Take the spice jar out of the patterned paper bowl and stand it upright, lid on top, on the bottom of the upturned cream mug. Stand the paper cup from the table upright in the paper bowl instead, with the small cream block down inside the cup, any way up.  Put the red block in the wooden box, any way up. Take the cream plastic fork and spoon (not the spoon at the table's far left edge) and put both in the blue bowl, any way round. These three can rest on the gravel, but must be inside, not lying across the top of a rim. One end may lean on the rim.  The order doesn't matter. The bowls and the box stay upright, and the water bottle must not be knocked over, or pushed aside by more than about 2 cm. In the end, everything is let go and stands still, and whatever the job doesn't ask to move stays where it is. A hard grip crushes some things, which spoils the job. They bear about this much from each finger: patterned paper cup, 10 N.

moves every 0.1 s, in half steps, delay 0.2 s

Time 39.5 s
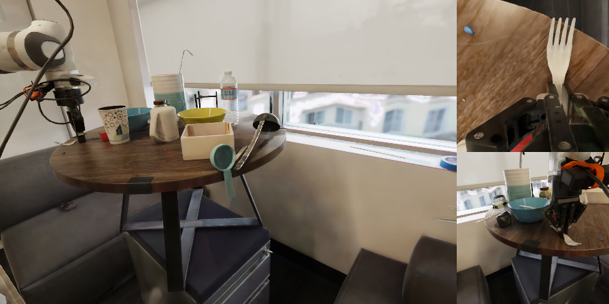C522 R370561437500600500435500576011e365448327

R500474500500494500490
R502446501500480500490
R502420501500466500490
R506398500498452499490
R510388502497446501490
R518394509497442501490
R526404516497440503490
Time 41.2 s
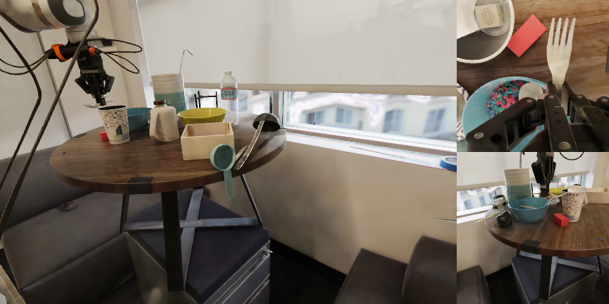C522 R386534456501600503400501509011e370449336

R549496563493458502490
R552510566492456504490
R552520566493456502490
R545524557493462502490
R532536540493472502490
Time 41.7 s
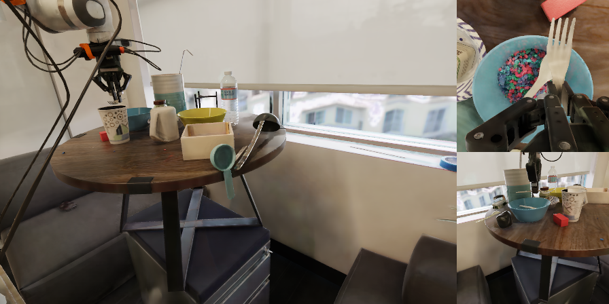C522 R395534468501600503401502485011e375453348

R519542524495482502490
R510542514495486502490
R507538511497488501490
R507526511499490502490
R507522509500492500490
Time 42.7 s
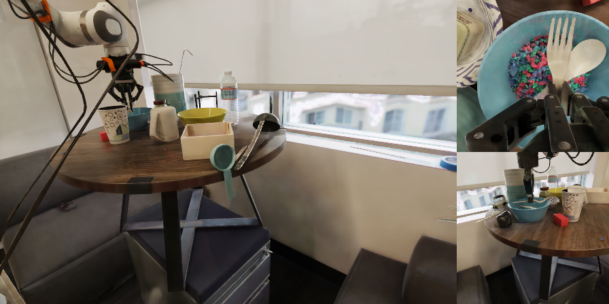C522 R400545475500600500404500472011e379458358

R504522500500494500490
R504516500500494500490
R504512500500494500490
R505508498500494500490
R505508498500494500490
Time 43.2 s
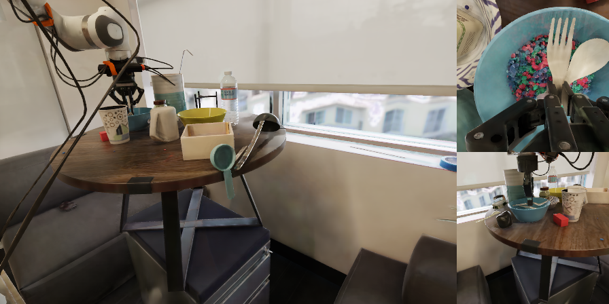C522 R400548475500600500404500472011e380458359

R505508498500494500490
R505508498500494500490
R503506499
R500504500
R496502500
R495500502
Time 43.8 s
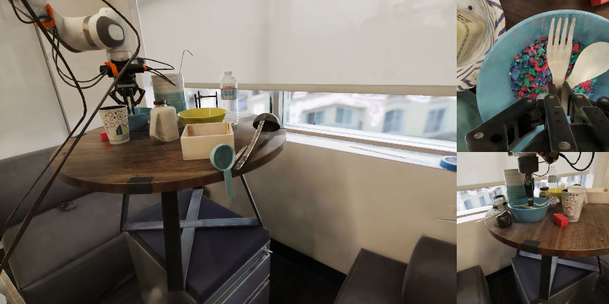C522 R401549475500600500405500470011e380458359

R495500502
hold
hold
hold
hold
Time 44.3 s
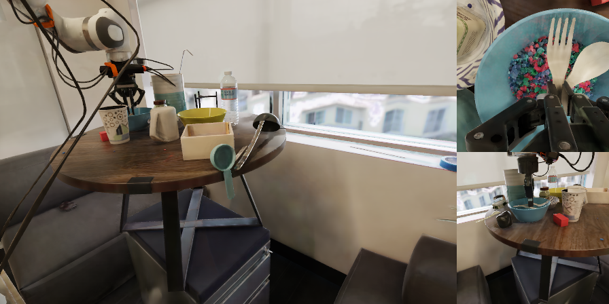C522 R401549475500600500405500469011e379458359

hold
hold
R497498501502500501514
R497498501502500501513
R498498499500500500513
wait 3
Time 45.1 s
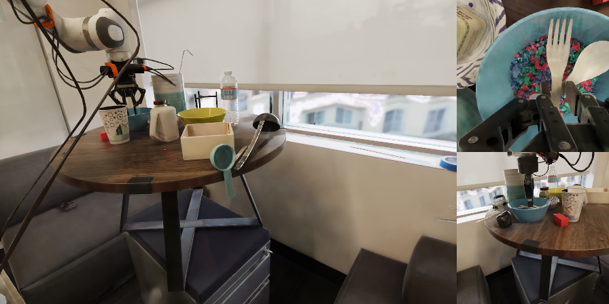C522 R401549475500600500405500469024e379458359

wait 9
R499486497
R499472497502498501500
R510438491506490502540
R519408484509484505540
R552398464512478507540
R580400444516474508533
R598426443514474507524
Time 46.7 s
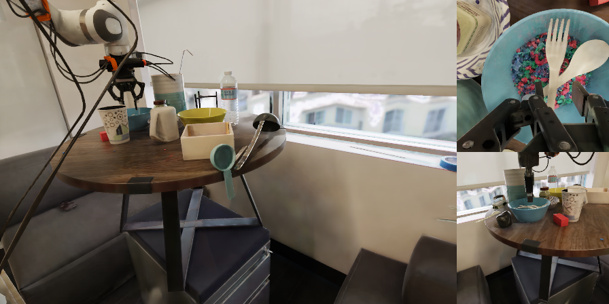C522 R402542475499600503406500465041e379457356

R599452445512476507515
R588474454509478505505
R556490470505484504500
R547492483505486504500
R541492494505488504500
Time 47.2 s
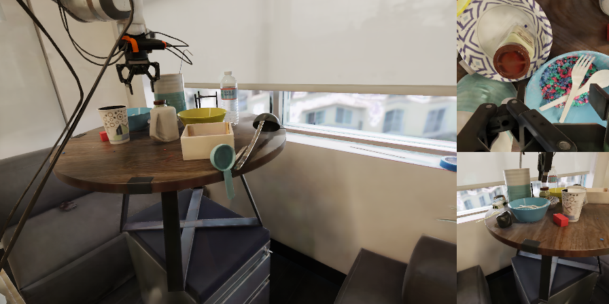C522 R419529467494599512412500452070e380453347

R541488498505488504500
R544486501505490504500
R540486506503492503500
R533490508503492503500
R530494511501494503500
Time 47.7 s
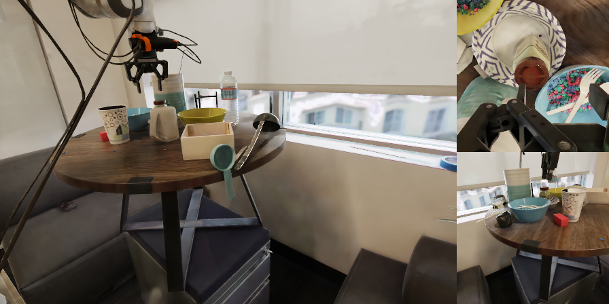C522 R426527465491598515415500447070e382453346

R527496514501494503500
R529498515501494503500
R529498515501494503500
R527498514501494503500
R521498512
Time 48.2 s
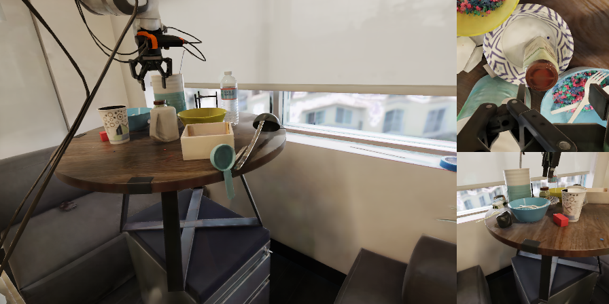C522 R430526465490598516417501444070e383453347

R517500513
R513500511
R512500509
R510500508
R510500508
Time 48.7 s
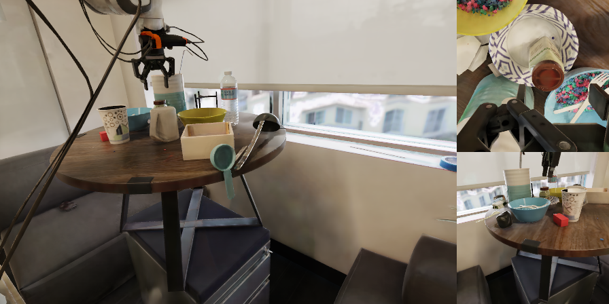C522 R432525466490598517418501443070e384454348

R510502508
R508502507
R503502503
hold
hold
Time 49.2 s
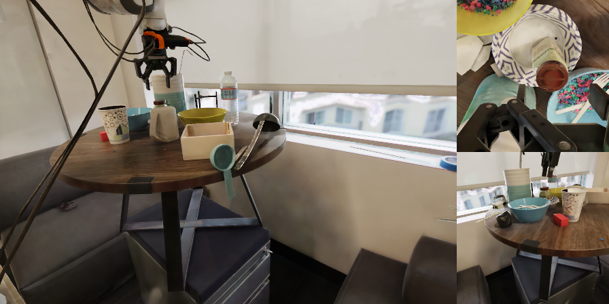C522 R433526467489598516418500443070e385455349

R496498499
R496498499
hold
hold
hold
hold
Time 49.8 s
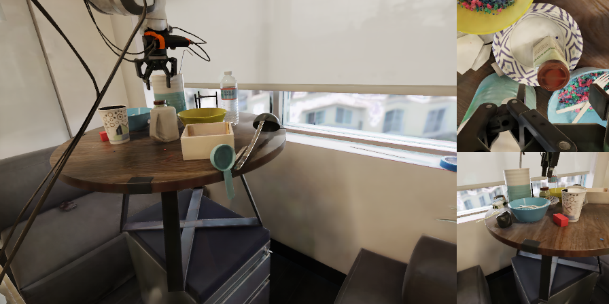C522 R433526467488598516418500442070e385455350

hold
R498510499
R497522501
R494540504
R495554509
R496558511
R499552515
R500544513
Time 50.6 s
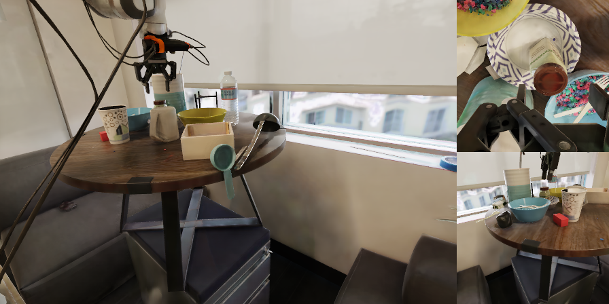C522 R432529467487598515419498442070e386455350

R500536513
R500530513
R500528513
R500528513
R501526513
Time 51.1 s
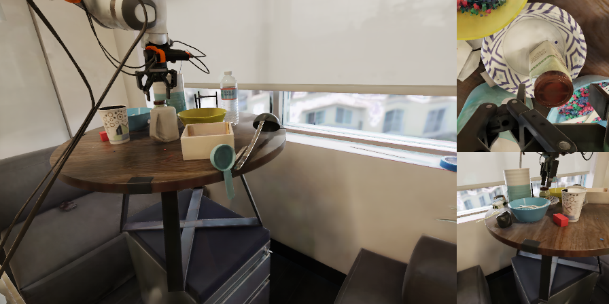C522 R431536468487598515418498442070e386456351

R502524511
R502522511
R500518511
R500514511
R500512511
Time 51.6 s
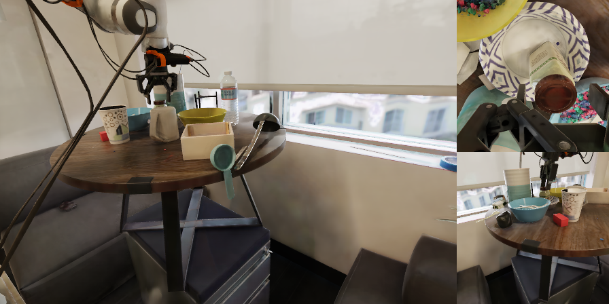C522 R431539468487598515418498442070e386456352

R502510511
R502510511
R503510510
R501510509
R498508506
R499504504
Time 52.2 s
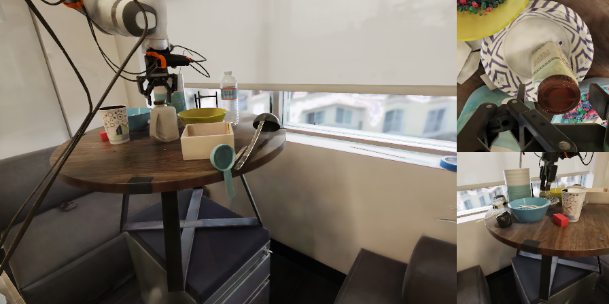C522 R432540469488598516418499442070e386456352

hold
hold
hold
hold
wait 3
R501498498500500500460
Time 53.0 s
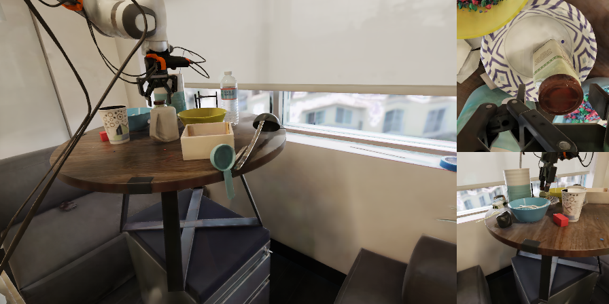C522 R431540470489598517418500442070e386456352

R498498499500500500460
R498498499500500500460
R498498499500500500460
R501498498500500500460
R501498498500500500460
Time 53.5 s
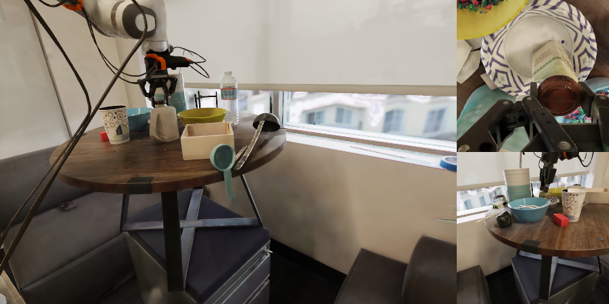C522 R431540470489598517418500442047e386456352

R501498498500500500460
R501484498
R501470498
R501432496500486500490
R501396492497472501490
R505368476497458501490
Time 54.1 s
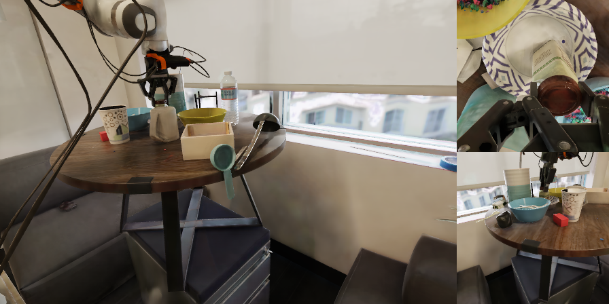C522 R432539470489598517418501442047e386456352

R509356465497450501490
R521370437497446501490
R531388416499444502490
R535422404499450502490
R535448400499456504490
